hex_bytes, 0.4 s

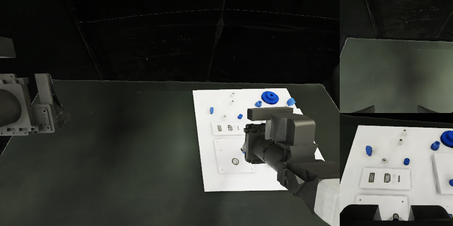R 225 494 198, -2 72 69, 100 -1 4, 10. L -264 305 195, 0 67 75, 100 -1 1, 73. Camera 539, -1 83 56, 100 2 0

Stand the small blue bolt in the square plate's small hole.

8008018667FD7C1800FFF80080080080080080004A
